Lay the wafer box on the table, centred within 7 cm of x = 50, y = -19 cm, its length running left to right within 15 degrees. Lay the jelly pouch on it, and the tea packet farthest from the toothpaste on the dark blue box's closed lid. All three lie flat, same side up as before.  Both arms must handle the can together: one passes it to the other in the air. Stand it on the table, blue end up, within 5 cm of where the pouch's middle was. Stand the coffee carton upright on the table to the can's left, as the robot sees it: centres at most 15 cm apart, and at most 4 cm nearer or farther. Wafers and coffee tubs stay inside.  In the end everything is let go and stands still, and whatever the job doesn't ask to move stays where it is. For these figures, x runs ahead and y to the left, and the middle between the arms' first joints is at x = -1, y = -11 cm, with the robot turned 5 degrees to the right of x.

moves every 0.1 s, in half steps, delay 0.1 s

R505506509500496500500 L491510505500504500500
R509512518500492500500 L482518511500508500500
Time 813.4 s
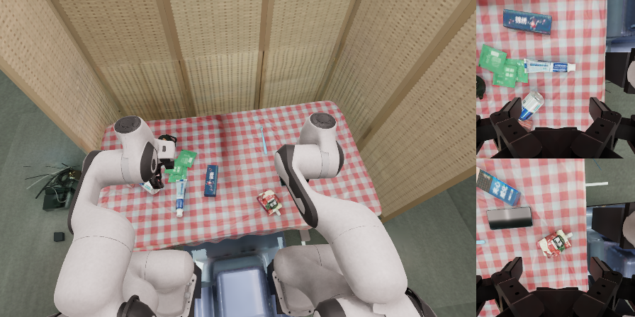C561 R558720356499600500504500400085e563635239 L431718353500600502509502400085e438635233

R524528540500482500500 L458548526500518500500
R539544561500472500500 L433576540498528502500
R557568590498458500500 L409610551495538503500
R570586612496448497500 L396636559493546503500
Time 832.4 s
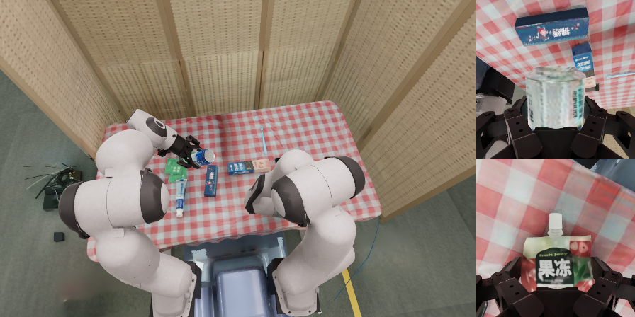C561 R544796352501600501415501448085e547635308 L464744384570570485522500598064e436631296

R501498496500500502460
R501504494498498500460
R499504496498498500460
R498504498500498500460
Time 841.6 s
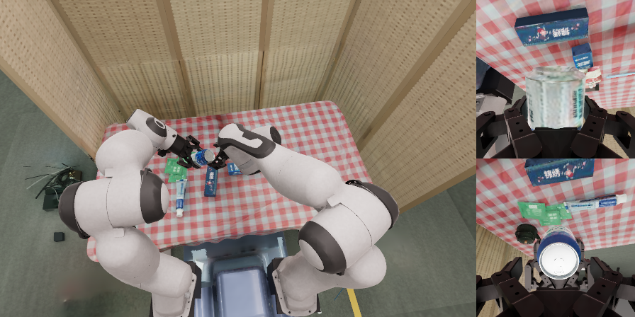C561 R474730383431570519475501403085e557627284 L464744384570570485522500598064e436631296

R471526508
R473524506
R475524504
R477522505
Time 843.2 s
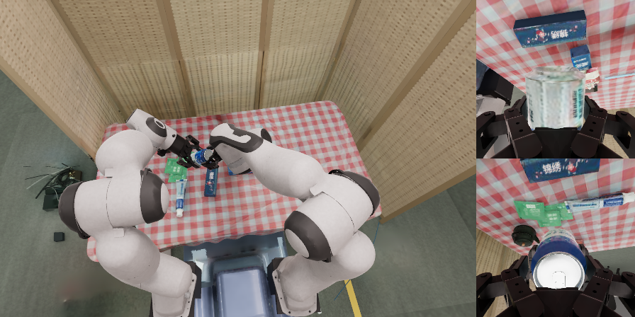C561 R467737385431570518475501403067e551629290 L463744385569571486521499598064e436631296

R501504504500500500460 L505498493
R501504504500500500460 L507498493
R501504504500500500460 L507498493
R501504504 L507498493
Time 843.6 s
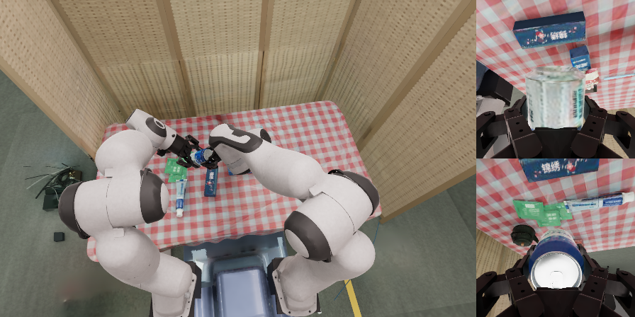C561 R466737385431570518475501403064e550629290 L463744385569571486521499598064e436631296

R501504504 L507498493
R501504504 L507498493
R501504504 L507498493
R501504504 L507498493
R501504504 L507498493
R501504504 L507498493
R501504504 L507498493
R501504504 L507498493
R501504504 L507498493
R501504504 L507498493
R501504504 L507498493
R501504504 L507498493496502497521
R501504504 L507498493496502497521
R501504504 L507498493496502497521
R501500504 L500500498498500500515
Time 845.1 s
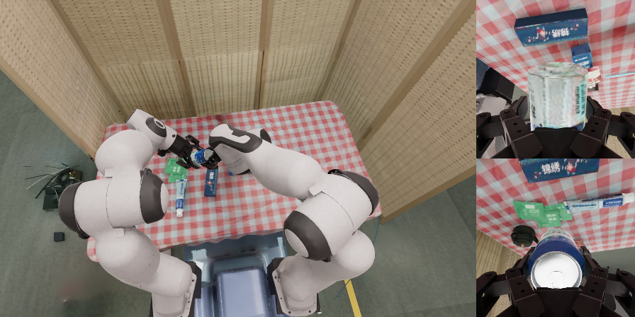C561 R467738385431570518475501403064e550629291 L464743384570570485522499598075e436631296

R499490506 L493506505500498502506
R497482506 L491508507
R500480502 L491508507
R500486498 L493508507
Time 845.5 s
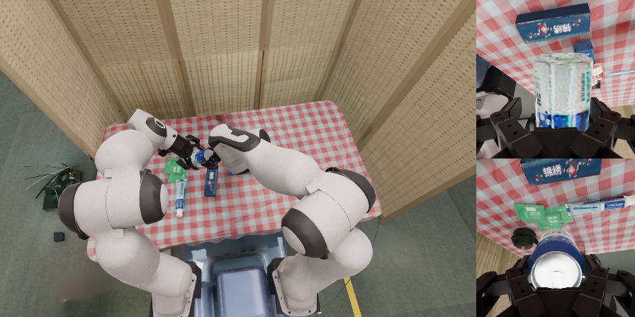C561 R467739386432571518475501403064e549629292 L464743383571569484522500597085e436631296

R501490496 L493508505
R503490494 L493508505
R503490494 L493508505
R503492494 L495508503
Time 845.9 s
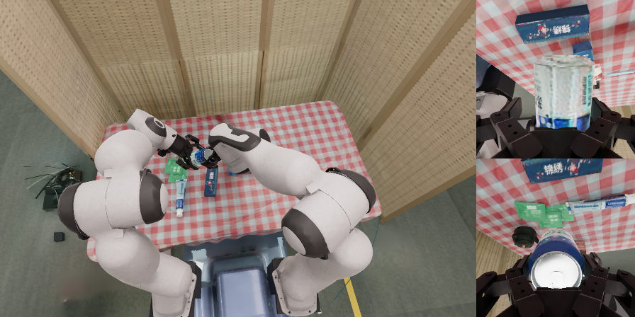C561 R466738386431570519475502403064e549629292 L464743384571569485522500598085e436631296

R503496494 L498508502
R503502492 L500506500
R503504492 L494496501
R503504494 L489488504
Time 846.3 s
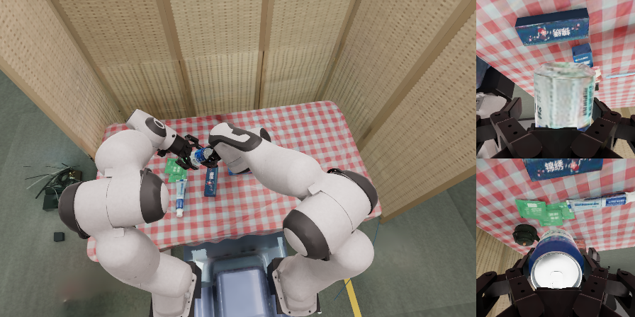C561 R466737386431570519475502403064e550629291 L463744384570570485521500598085e436631296

R501504494 L469466507
R499502496 L452448511
R509504491498500498490 L433442512501504504500
R520506489497500493490 L423442513501504508500
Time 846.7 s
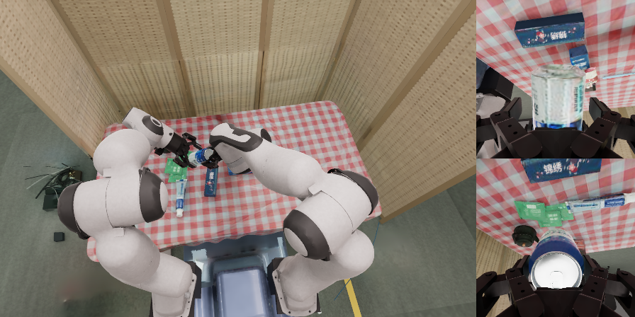C561 R467738386431570519475501403064e550629291 L459742386570570486520499598085e435631296

R548514477496500485490 L425474513502506512500
R575520469493500477490 L433504514504506517500
R610528456493502469490 L443540514503506521460
R634532445492504462490 L451568519504508525460
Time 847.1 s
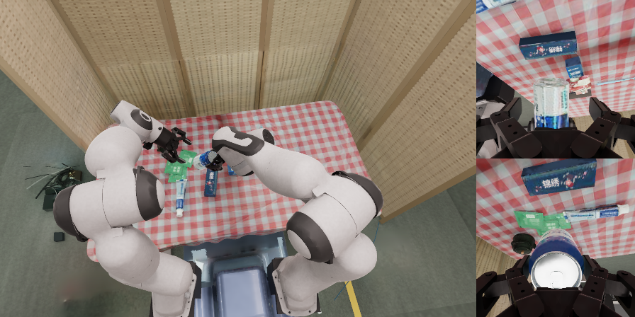C561 R473740383435575516477501403064e553628288 L448739389566574488520498598083e434631297

R649536438490504458490 L454588521506508527460
R654536432492504456490 L458598524508510528460
R654538432492504456490 L464602523510510528460
R650538432492504458490 L468602522510512528460
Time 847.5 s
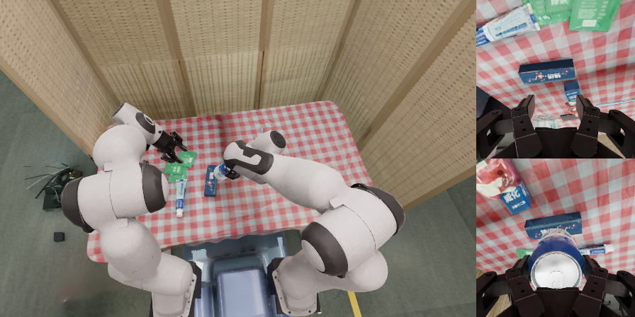C561 R495747375452587512477500403064e559627281 L441750393556582490520498598048e435633302

R646540431492504458490 L471602518510512528460
R645540435492504456490 L471600516510512528466
R641546438492502456490 L472600514510510528476
R638550442494502457490 L472600514510510528485
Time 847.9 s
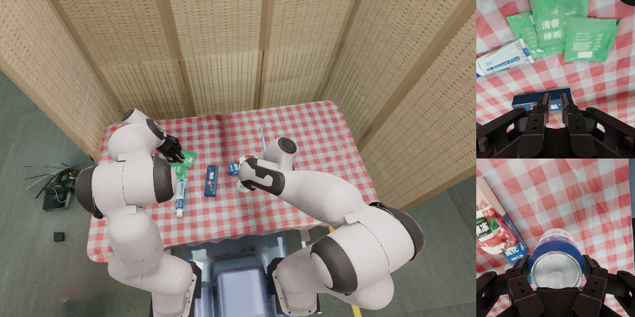C561 R518755364472596506476499403064e563627272 L436766396544589493523497597010e438637310

R623558450496502459490 L476594513510510526495
R608564458496502461490 L478590511510510526500
R577566473499502469490 L486568510507508519500
R552564490502500476490 L493550507506508513500
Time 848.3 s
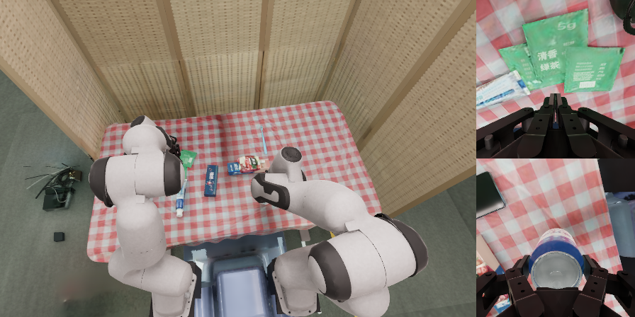C561 R538764354491600500476498403064e562627268 L432780398532595496525496597001e441642317

R523556508504500484490 L499526506505506507499
R506550517505500491490 L501510506506504503499
R494538523505500495490 L505500505504504501499
R490530525507498495490 L507496505504504499499
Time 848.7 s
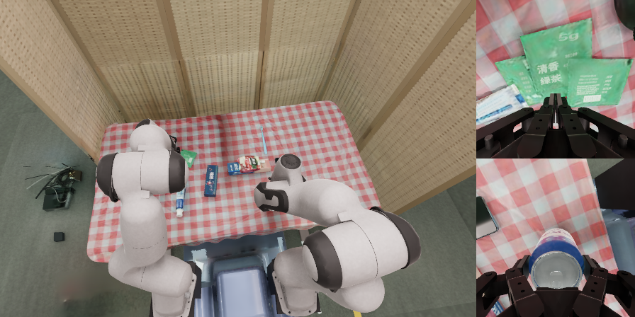C561 R544772351498600499475498403064e560627273 L430785398527596496527497596001e443644320

R490520527507498495490 L508496503
R488514526507498497490 L508496503
R488508526507498497490 L508496503
R488504526507500497490 L508496503
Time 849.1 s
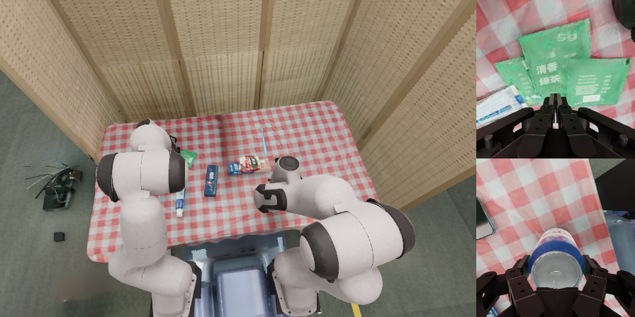C561 R544774351498600498475498403064e559626277 L430785399527596496528496596001e443644320

R488504528507500497490 L506496501
R488502528507498497490 L504498501
R490504525
R493504517
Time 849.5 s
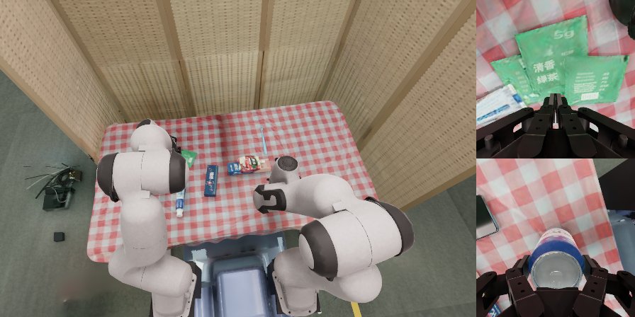C561 R543774352499600500475500403064e559627277 L431785399527596497528495596001e443644320

R497504510
hold
hold
hold
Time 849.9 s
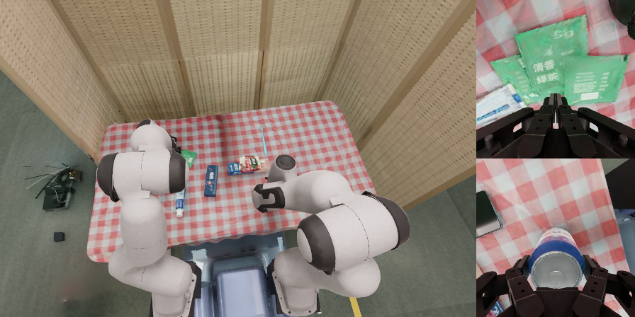C561 R542775354500600501476501403064e558627280 L431785399527596497528495596001e443644320

R500496498
R500496498
R500496498
R500496498
R500496498
R500496498
R500496498
R500496498
R500496498
R501498496
R501500496
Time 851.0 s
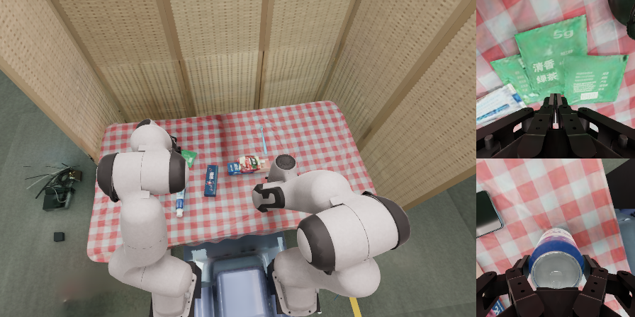C561 R542775355500600501476501403064e558627280 L431785399527596497528495596001e443644320

R501500494
R501500494
R501500494
hold
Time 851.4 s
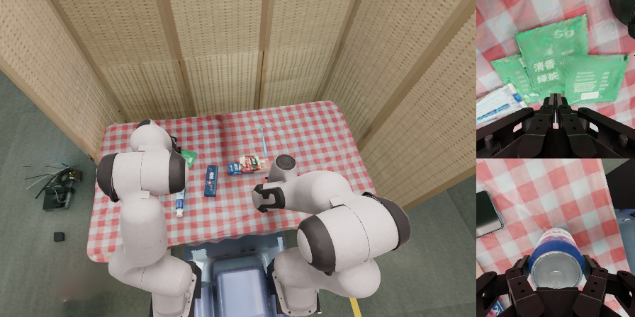C561 R542775355500600501476501403064e558627280 L431785399528596497528495596001e443644320

hold
hold
hold
hold
R500500500500500502521
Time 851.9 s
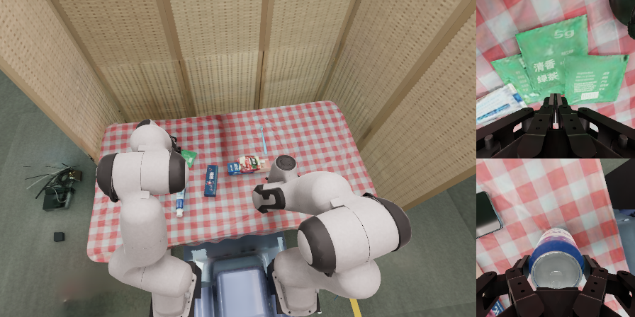C561 R543775354500600502476501403064e558627280 L431785399528596497528495596001e443644320

R500500502500500502521
R502500502500500502521
R502502500500500502513
R502496498
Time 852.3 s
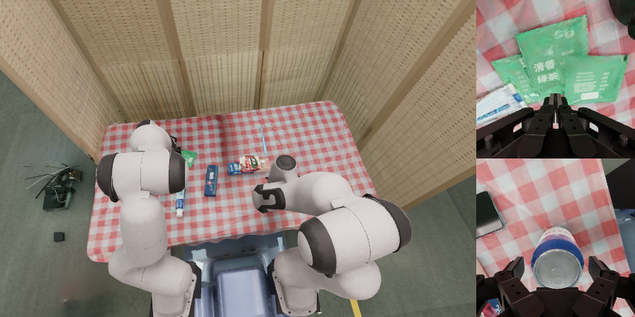C561 R543774355500600502476502403081e558627279 L431785399528596497528495596001e443644320

R503492496
R503470496
R503452496
R493430503498492500500
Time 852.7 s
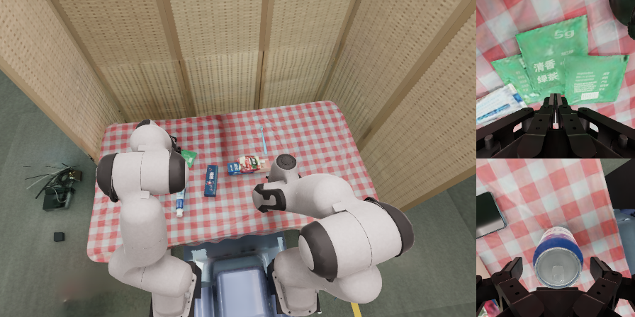C561 R543772355500600502476502403085e559627276 L431785399528596497528495596001e443644320

R484416510498486500500
R464424527499466496500
R445436540499450494500
R424468559500430490460
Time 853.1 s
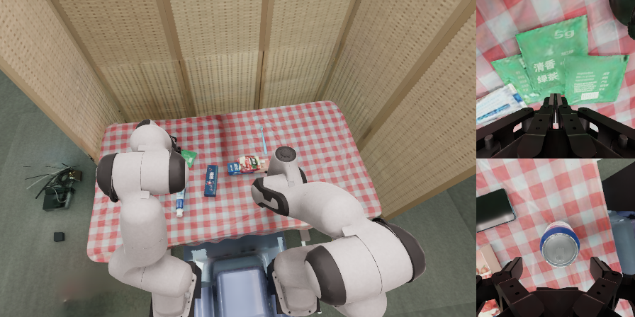C561 R540761357501600503484503401085e560627266 L431785399528596497528495596001e443644320

R408494573500418488460
R396518583498410486460
R391538591496406485460
R386550598498404486460
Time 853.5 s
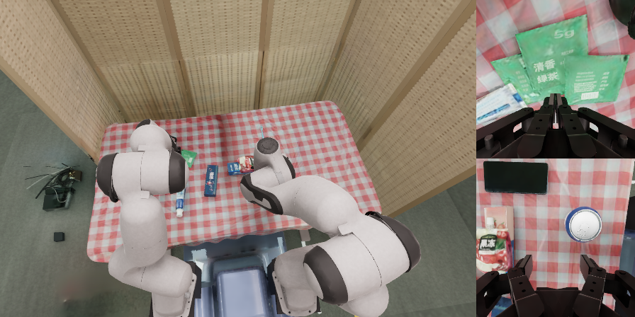C561 R530754364505600508517507402060e559627268 L431785399528596497528495596001e443644320

R383558604500402488460
R381564605501402490460
R379566605503402492470
R379568605503404494480
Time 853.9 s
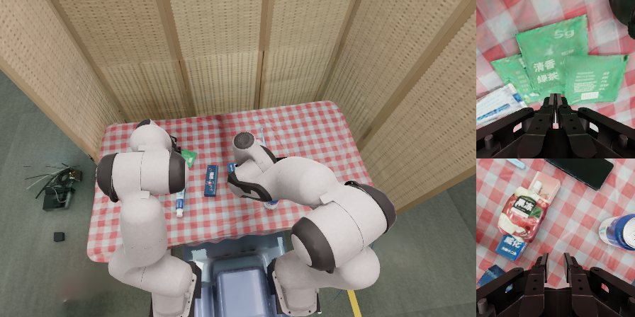C561 R513757378509598515566505425015e554628286 L431785399528596497528495596001e443644320

R379568605505402495490
R379568605507402495500
R377570603509402497500
R376572601508402499500
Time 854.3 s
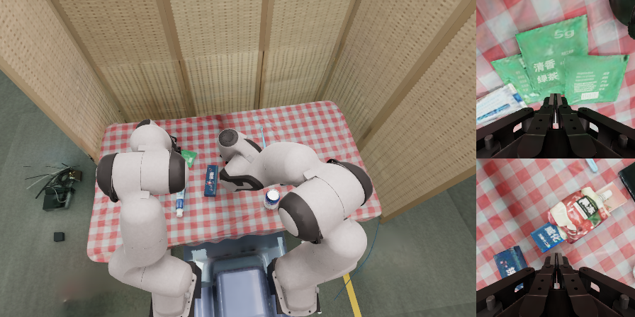C561 R497760391504597523593504464001e549632301 L431785399528596497528495596001e443644320

R376576601508402501499
R376576601508402503499
R378578601507402505499
R379580603509402507499
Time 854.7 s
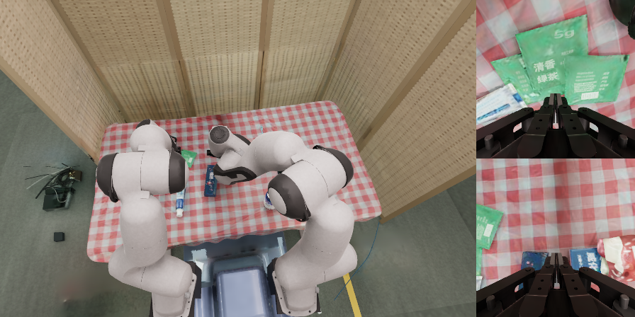C561 R480765403493596528599503512001e545639315 L431785399528596497528495596001e443644320

R379580603509402509499
R379582603508402511499
R377584605506404513499
R377584605506404517499
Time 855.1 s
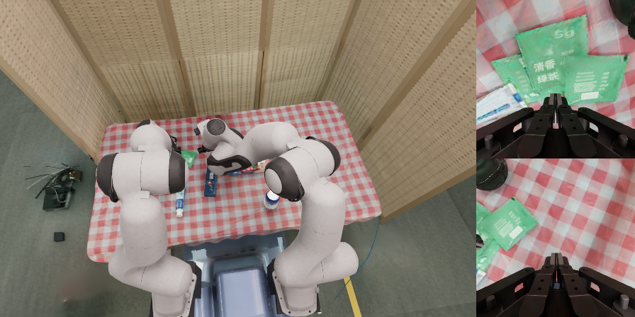C561 R464769415479594527582502557001e545650330 L431785399528596497528495596001e443644320

R379586603504406517499
R391584595500416516499
R404580587498426516499
R425574570496446514499
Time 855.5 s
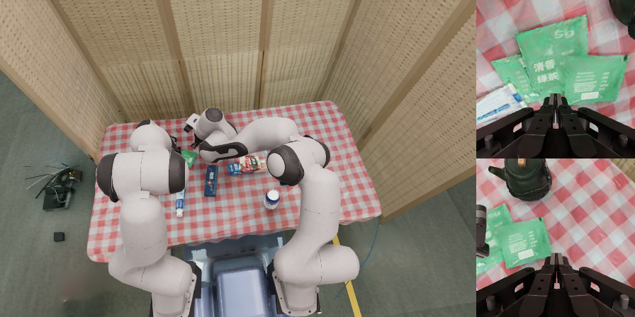C561 R448774427465592516547502588001e548668345 L431785399528596497528495596001e443644320

R443568554496462514499
R466560535494478511499
R481554521495488507499
R488550510495494505499
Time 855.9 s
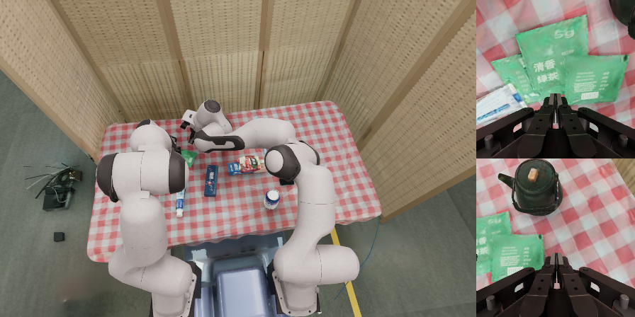C561 R441777434459591510529503596001e547682351 L431785399528596497528495596001e443644320

R491546505495496503499
R494544501495498503499
R496544499493498503499
R498542500493498503499
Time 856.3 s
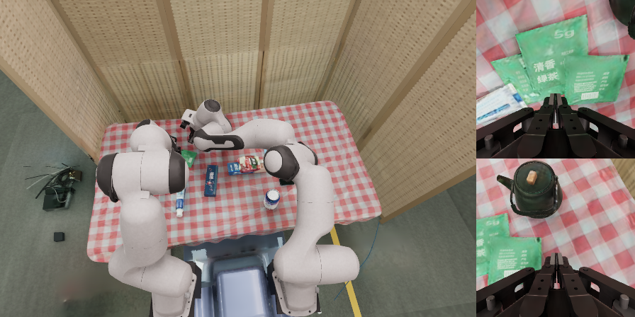C561 R440778435458590509528503596001e546685352 L431785399528596497528495596001e443644320

R500536498
R498524498
R498510498
hold
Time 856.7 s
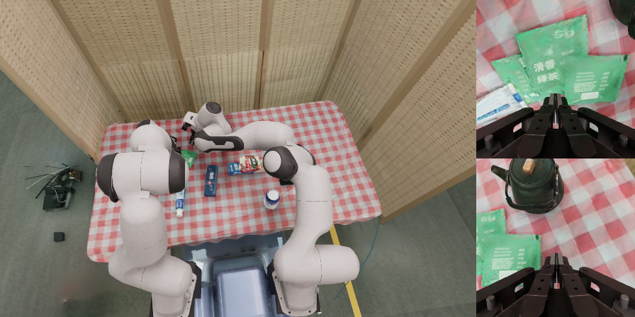C561 R440784435457590506527506596001e546689353 L431785399528596497528495596001e443644320

R500490500
R502490498
R505494497
R507498497
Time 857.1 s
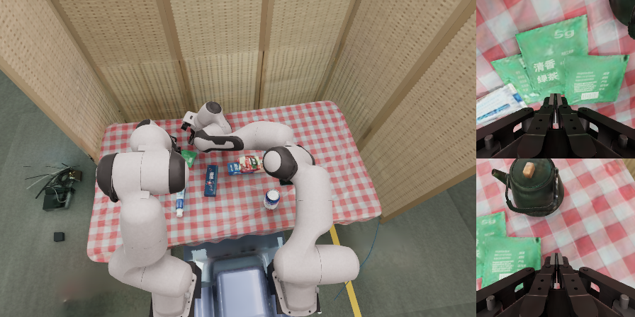C561 R439783435456590506527506596001e546690353 L431785399528596497528495596001e443644320

R507498497
R507498497
R507498497
R507498497
R505498497
R505500497
R505500497
R505502497
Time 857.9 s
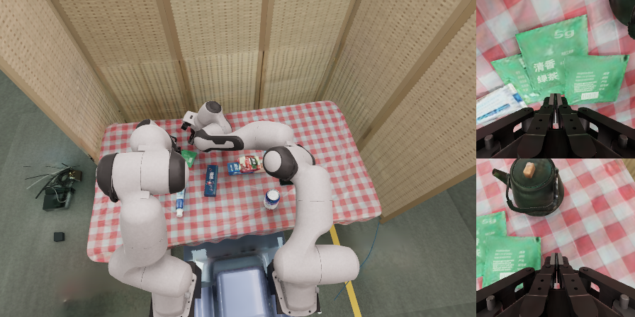C561 R439783435457590506527506596001e546689353 L431785399528596497528495596001e443644320

hold
hold
hold
hold
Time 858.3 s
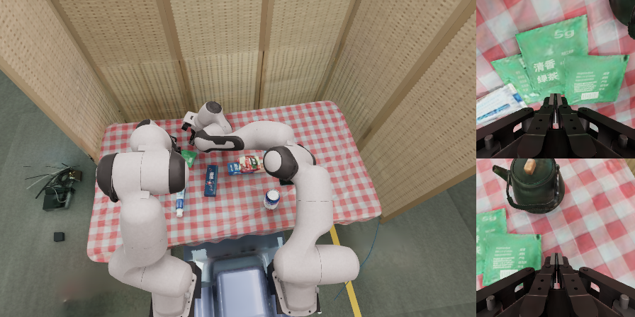C561 R440783435458590506526506596001e546689353 L431785399528596497528495596001e443644320

hold
R494506499 L500504498
R490512499 L500508498500498500499
R483524495500498500499 L503518494500496500499
R475536494 L503530492500494500499
R471540494 L503536492500492500499
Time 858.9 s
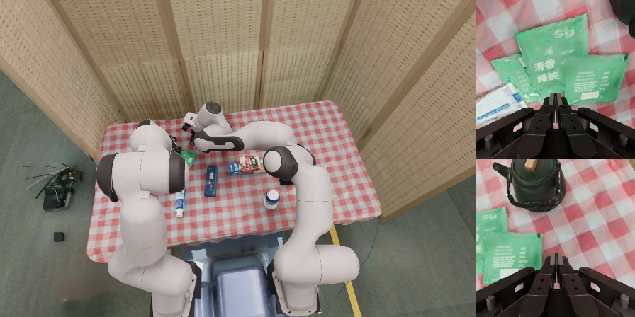C561 R440784434458591506526506596001e546688353 L431785399528596497528495596001e443644320

R470542497 L501540494500492502499
R475538504 L501536496
R478532513 L498532500
R479526517503502507499 L500528502
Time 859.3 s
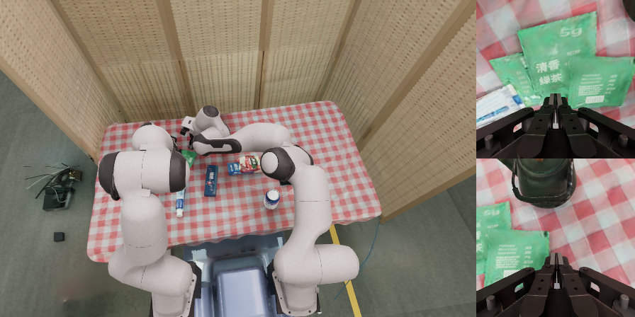C561 R439789431460591504524507597001e544690353 L432788398528596497526495597001e443645322

R479522519503502507499 L498524502
R479522517503502507499 L497524504
R479522517503500505499 L497522506
R479522517503500505499 L497524506
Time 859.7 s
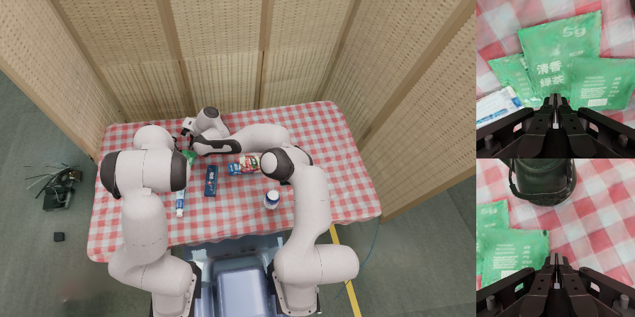C561 R439790431460591504525507597001e544691353 L432790397527596497525496597001e443646323

R479524517503500505499 L497524506
R479524517503500507499 L497524508
R480522515503500507499 L497524508
R480520513505500507499 L497520508
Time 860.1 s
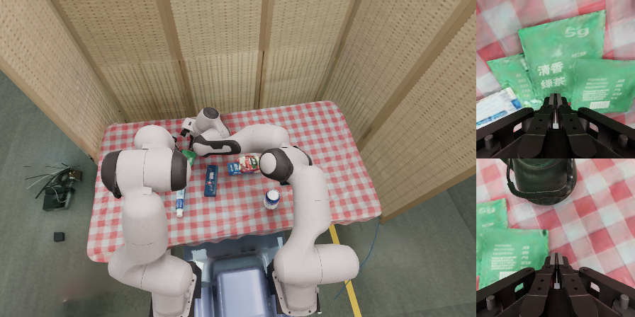C561 R439792431460592504525507597001e543692353 L432792397527596497524496597001e443646323

R480516509505500505499 L497518510
R480514499505500505499 L497516510
R481514489503500505499 L497516510
R483512481503500505499 L496516512
